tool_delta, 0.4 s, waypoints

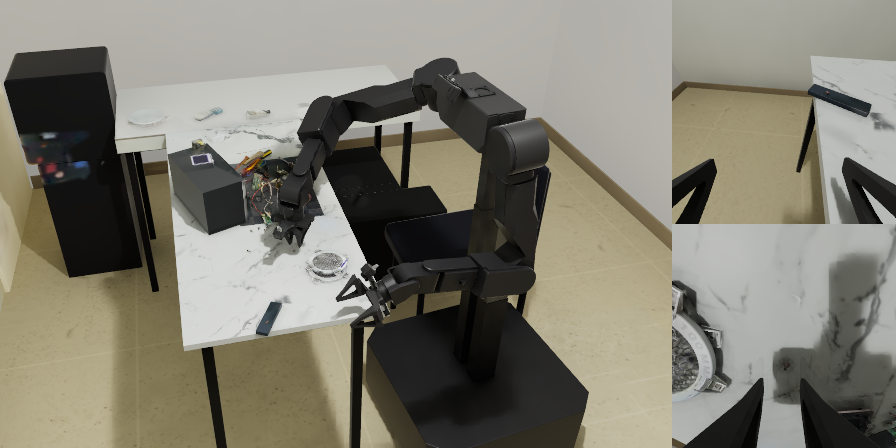R -120 1178 1628, 0 100 1, -90 0 43, 29. L 28 1138 1280, -88 35 -31, -34 -2 94, 99. Camera 1213, 0 56 83, 100 0 0

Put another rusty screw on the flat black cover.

R505505524500500502501 L499498500
